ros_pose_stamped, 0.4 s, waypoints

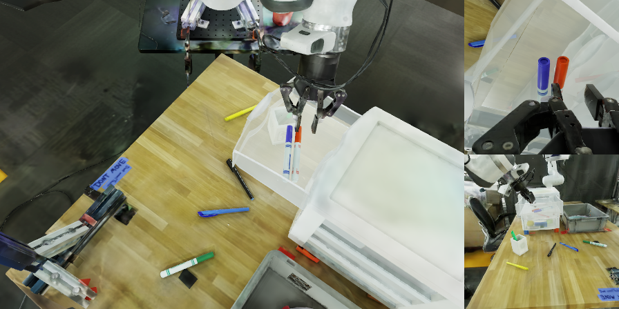R 651 197 264, 51 -6 -86, 12 99 1, 26. Camera 1053 33 906, -46 1 -89, 0 100 1
pose: {position: {x: 0.6508, y: 0.1969, z: 0.2642}, orientation: {x: 0.062, y: 0.962, z: -0.012, w: 0.265}}
gripper: {position: 0.0264}

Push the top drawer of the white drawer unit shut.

pose: {position: {x: 0.6503, y: 0.1914, z: 0.3421}, orientation: {x: 0.067, y: 0.963, z: 0.008, w: 0.261}}
gripper: {position: 0.0262}
